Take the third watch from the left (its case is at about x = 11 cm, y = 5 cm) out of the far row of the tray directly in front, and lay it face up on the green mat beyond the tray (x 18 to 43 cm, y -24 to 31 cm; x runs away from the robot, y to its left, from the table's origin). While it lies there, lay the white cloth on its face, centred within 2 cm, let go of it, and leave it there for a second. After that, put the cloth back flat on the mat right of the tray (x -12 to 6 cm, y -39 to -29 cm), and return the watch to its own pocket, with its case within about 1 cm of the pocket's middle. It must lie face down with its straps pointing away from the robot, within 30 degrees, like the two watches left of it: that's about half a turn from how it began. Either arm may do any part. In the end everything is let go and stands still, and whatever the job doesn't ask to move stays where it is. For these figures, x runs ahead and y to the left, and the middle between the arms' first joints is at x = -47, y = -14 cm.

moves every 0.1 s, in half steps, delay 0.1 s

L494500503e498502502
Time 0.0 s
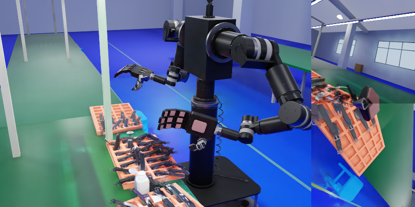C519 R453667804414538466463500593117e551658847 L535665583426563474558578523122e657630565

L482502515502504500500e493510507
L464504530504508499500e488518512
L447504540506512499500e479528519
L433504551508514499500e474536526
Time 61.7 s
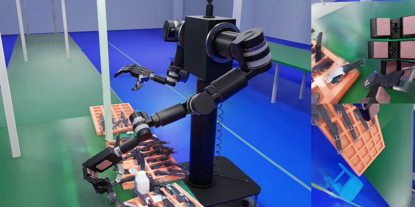C519 R453667804414538466463500593117e551658847 L442716560501599515572488569007e547628605

hold
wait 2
L498506502
L498514502
L500514500
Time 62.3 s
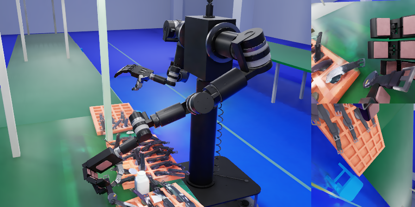C519 R453667804414538466463500593117e551658847 L442718560502599515572488569007e546627605

L500510500
L497512507502500502500
L496512511505500503500
L497508509505498503500
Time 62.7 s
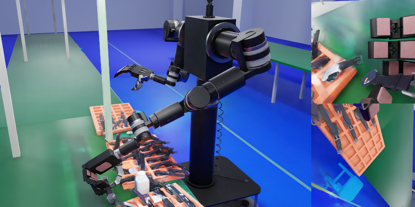C519 R453667804414538466463500593117e551658847 L441720561500599517572488568007e544625605

L495508507505498503505
L495506507505500503505
L495502507503500504500
L497506507
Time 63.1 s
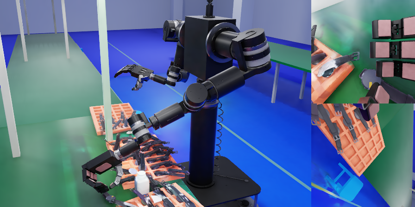C519 R453667804414538466463500593117e551658847 L440721563497598519572488568010e544625604

L497506505502500502500
L500500500
L500500500
hold
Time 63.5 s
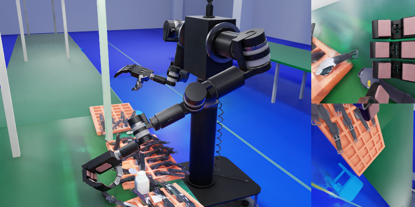C519 R453667804414538466463500593117e551658847 L440722563496598521572488568010e544625604

hold
hold
hold
L502500500500500502520
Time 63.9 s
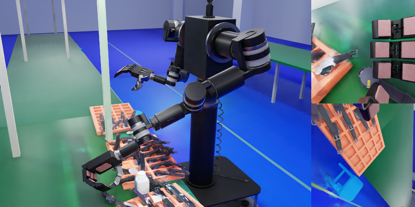C519 R453667804414538466463500593117e551658847 L440722563496598521572488568010e544626604

L504500497498498502520
L506502497498498502506
L502500500499498504500
L503500495
